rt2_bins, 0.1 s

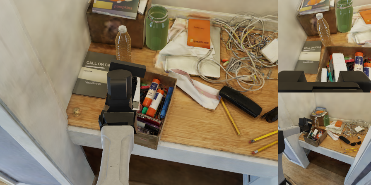R 565 174 139, 81 26 -52, 17 -96 -22, 21. Camera 165 6 816, 52 13 -84, 25 -97 0

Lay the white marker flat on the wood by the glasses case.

0 128 128 127 128 129 128 167
